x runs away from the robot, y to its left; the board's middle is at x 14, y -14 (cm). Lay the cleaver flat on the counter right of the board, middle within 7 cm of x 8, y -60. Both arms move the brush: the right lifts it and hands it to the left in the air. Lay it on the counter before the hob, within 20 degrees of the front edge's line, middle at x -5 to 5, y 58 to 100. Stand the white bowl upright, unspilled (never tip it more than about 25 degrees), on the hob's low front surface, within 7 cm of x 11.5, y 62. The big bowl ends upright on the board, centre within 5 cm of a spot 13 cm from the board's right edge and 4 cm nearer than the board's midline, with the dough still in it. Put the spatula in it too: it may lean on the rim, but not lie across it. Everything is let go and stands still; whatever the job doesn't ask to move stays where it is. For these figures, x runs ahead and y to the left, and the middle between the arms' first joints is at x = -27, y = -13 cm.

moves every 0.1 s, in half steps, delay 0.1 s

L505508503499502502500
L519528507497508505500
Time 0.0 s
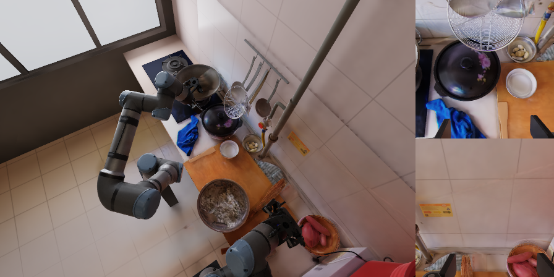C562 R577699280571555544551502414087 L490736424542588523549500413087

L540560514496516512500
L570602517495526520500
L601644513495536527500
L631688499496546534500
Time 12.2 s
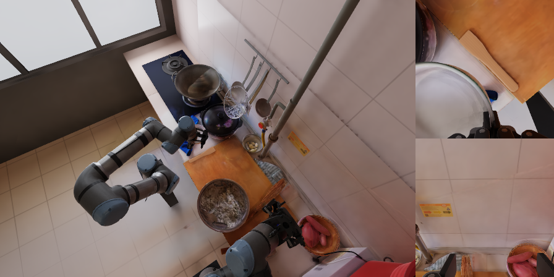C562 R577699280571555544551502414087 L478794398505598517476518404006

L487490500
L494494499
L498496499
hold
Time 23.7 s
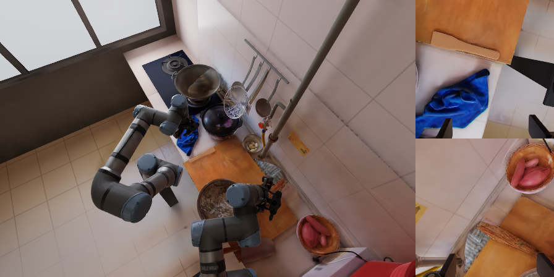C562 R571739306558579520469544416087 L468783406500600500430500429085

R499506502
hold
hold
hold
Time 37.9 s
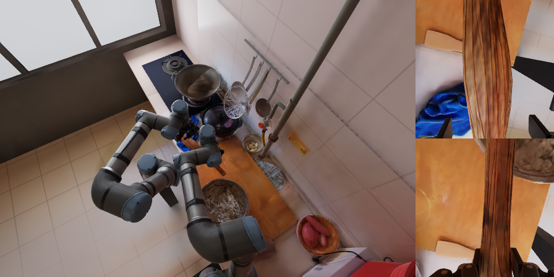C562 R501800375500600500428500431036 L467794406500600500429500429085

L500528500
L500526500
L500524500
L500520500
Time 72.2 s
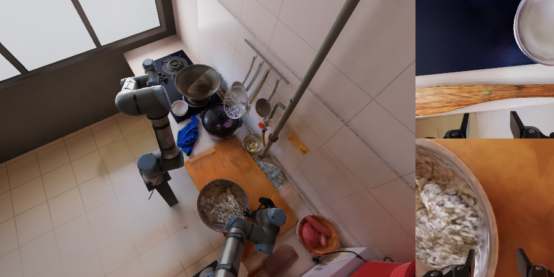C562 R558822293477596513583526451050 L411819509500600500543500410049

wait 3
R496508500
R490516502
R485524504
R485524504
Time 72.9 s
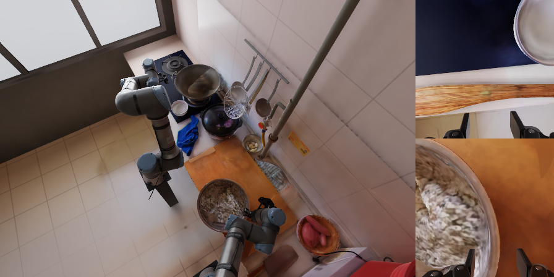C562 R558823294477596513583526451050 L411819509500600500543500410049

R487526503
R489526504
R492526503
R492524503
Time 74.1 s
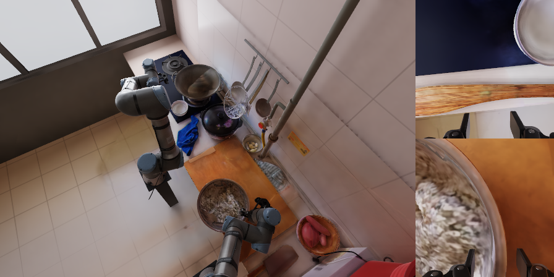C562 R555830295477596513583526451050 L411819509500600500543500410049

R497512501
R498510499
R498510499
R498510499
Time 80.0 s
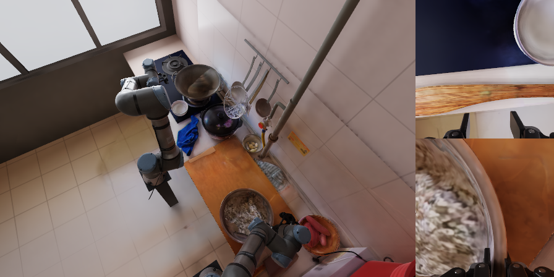C562 R587833276477596513583526451015 L411819509500600500543500410049

R544502475
R544502475
R544502475
R541502476
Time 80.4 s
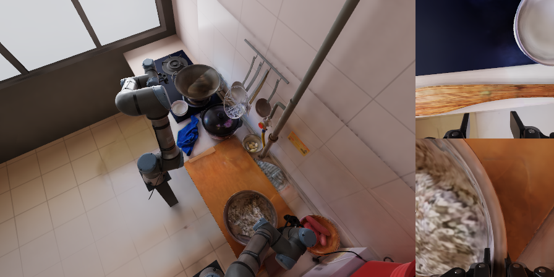C562 R592833273477596513583526451015 L411819509500600500543500410049

R539502477
R536504478
R530504481
R522506487
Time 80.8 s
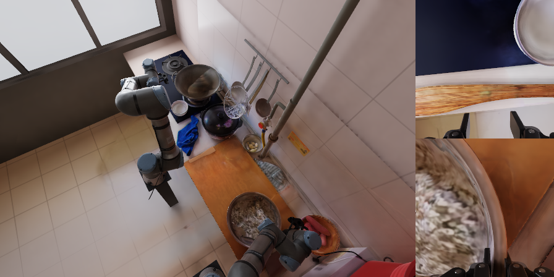C562 R597833270477596513583526451015 L411819509500600500543500410049

R515506492500500500535
R509504496500500500534
R506504496500500500534
R504504497500500500534
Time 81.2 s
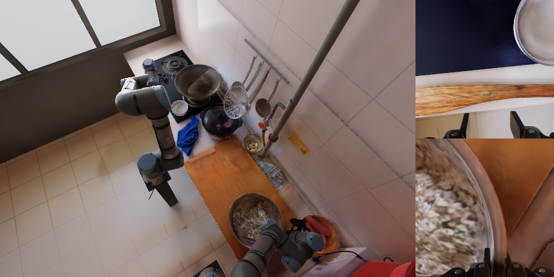C562 R599834269477597513583526451026 L411819509500600500543500410049

R500504500500500500524
R500502500500500500509
hold
hold
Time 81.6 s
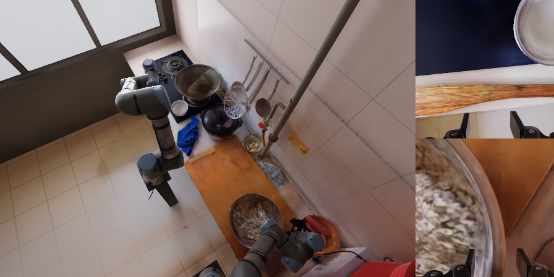C562 R599834269477596513583526451049 L411819509500600500543500410049

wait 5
R504480497
R510460494
R513424479498504499500
R515394465497508496500
R502384434495522493500
R488382409492532489500
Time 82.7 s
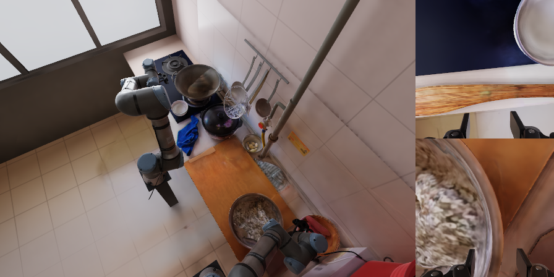C562 R600825266478597513582525449049 L411819509500600500543500410049

R476388387490542488500
R466394373488548487500
R459398367488550487500
R459400365487552487500
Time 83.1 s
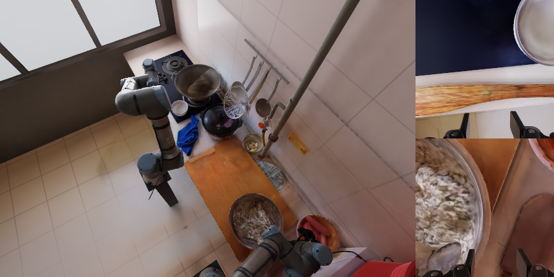C562 R597811253485598512573519434049 L411819509500600500543500410049

R461412377488546487500
R467422389490542488500
R475446420493530492500
R483464449496520496500
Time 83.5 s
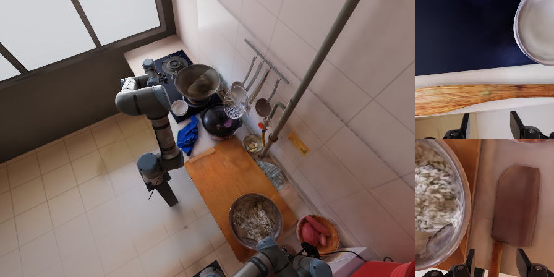C562 R593801238492599510560512421049 L411819509500600500543500410049

R490480470497512496500
R495490484498506499500
R497496492
R500498496
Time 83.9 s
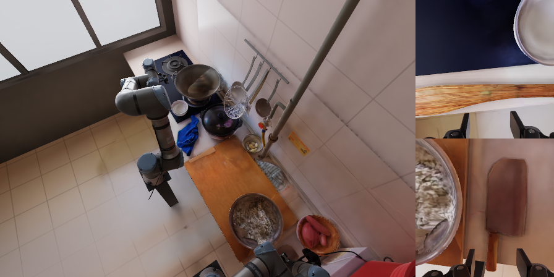C562 R592799235494599509556511418049 L411819509500600500543500410049

hold
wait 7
L513502496
L553504480
L613510454500498500500
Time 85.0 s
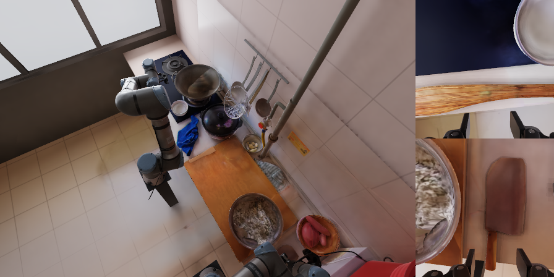C562 R592799235494599509556511418049 L412819508500600500543499410049

L678516418
L737524373500496500500
L700520388
L725526347500494500500
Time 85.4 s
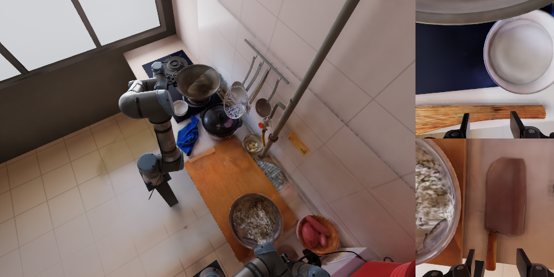C562 R592799235494599509556511418049 L434821498500600499544499410049

L664520379
L693528331
L710536279500496500500
L672530311
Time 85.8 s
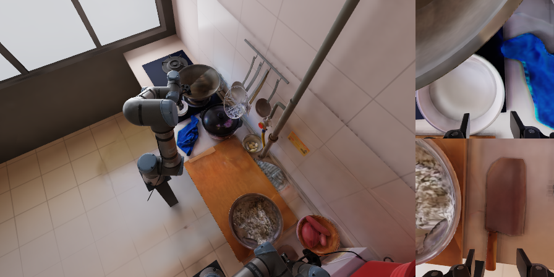C562 R592799235494599509556511418049 L457824481500600499546499411049

L676538262500496500500
L622528320
L623536275502496501500
L614542239502494501500
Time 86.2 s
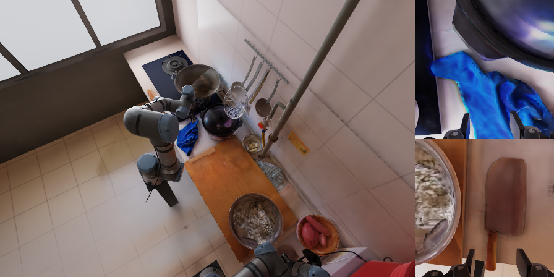C562 R592799235494599509556511418049 L476828455500600499547499412049

L587536284
L569540261
L548542260500496500500
L531542262
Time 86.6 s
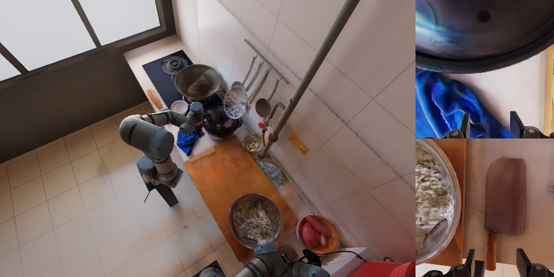C562 R592799235494599509556511418049 L488833427500600500549500413049

L515540284500496500500
L504532332
L498522389
L497512436
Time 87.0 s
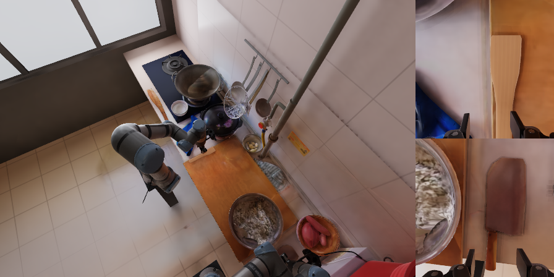C562 R592799235494599509556511418049 L490837404500600500550500413049

L497506467
L499504484
L500502491
L500502496
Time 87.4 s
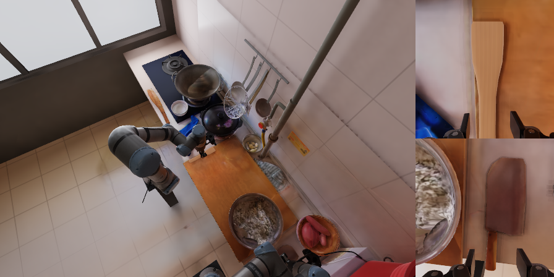C562 R592799235494599509556511418049 L489838399500600500550500414049

hold
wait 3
L501506503
L499514502
L499520502
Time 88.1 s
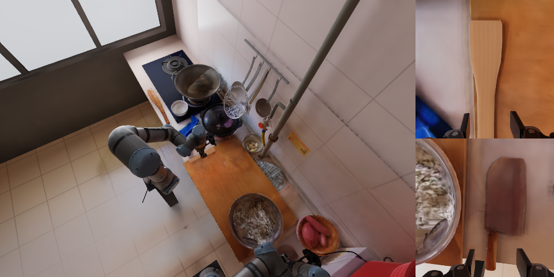C562 R592799235494599509556511418049 L489839398500600500550500414049

L499524502
L498524504
L498522504
L498520504500502500500
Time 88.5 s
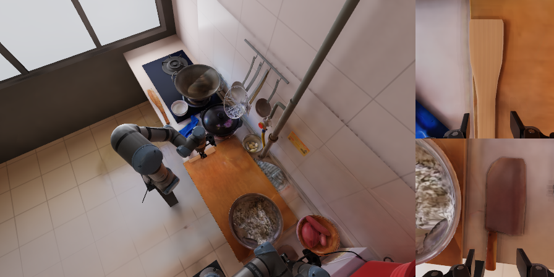C562 R592799235494599509556511418049 L489841398500600500550500414049

L498518504
L497518501
L497516501
L497514501
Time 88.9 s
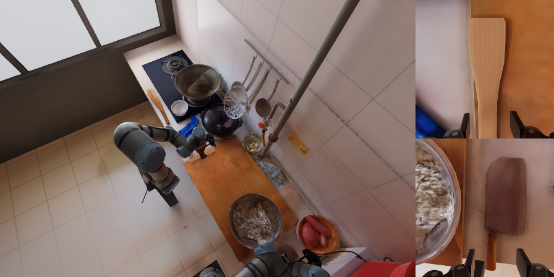C562 R592799235494599509556511418049 L489844399500600500550500413049

L499514502
L499512502
L499512502
L499510502
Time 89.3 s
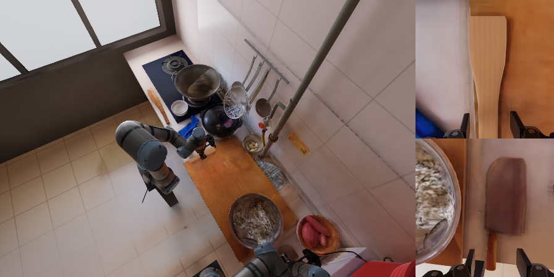C562 R592799235494599509556511418049 L489845399500600500550500413049

L499510502
L497510501
L497510501
L497510501
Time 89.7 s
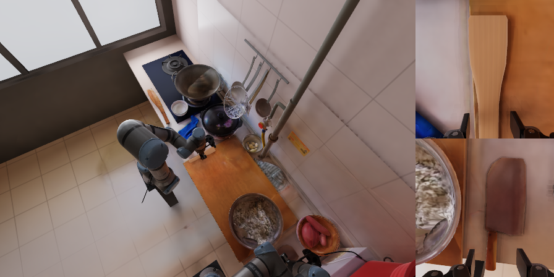C562 R592799235494599509556511418049 L489846399500600500550500413049

L499510502
L499510502
L499508502
L499508502500502500500
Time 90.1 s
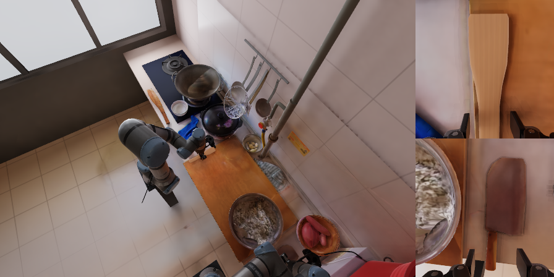C562 R592799235494599509556511418049 L489847399500600500550500413049

L499506502
L499504502
hold
hold
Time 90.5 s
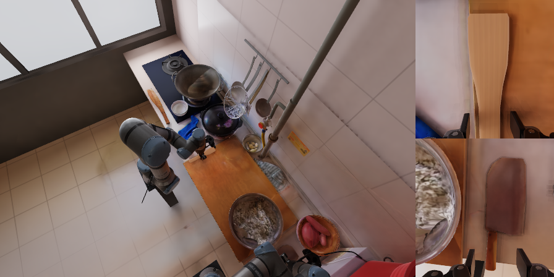C562 R592799235494599509556511418049 L489848399500600500549500413049

hold
L498502499500500500460
L498502499500500500460
L498500499500500500460
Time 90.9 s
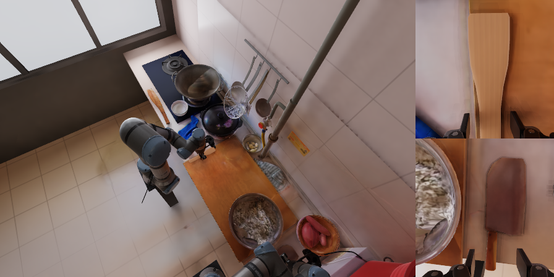C562 R592799235494599509556511418049 L489848399500600500549500413049

hold
L500500500500500500465
L500500500500500500476
L500500500500500500476
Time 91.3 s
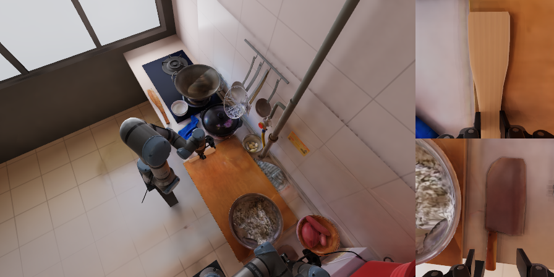C562 R592799235494599509556511418049 L489848399500600500549500413024

L500500500500500500476
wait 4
L503480499
L504462497
L519438485500498500490
L535418475500496500490
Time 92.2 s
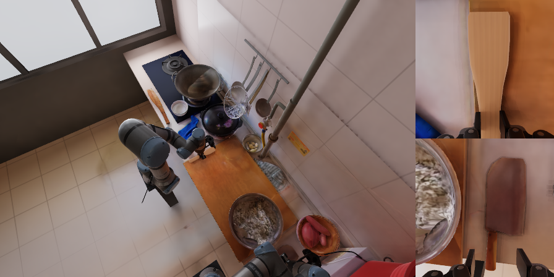C562 R592799235494599509556511418049 L489845399500600500549500413024

L548420464500494500490
L555426458500492500490
L544448466
L531466475
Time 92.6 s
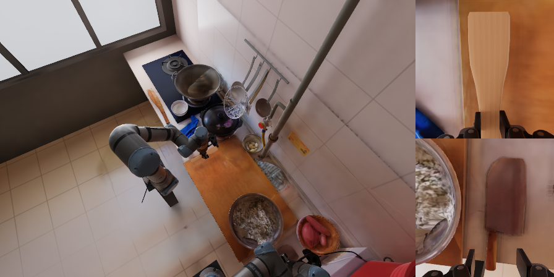C562 R592799235494599509556511418049 L494836395500600500551500414024

L519482485
L511490492
L506494496
L503496499
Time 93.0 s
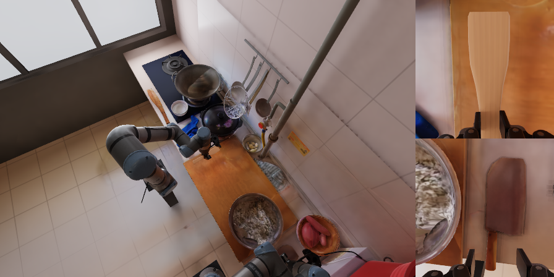C562 R592799235494599509556511418049 L496834393500600500552500415024

hold
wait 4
L510498498
L535490493
L573480481
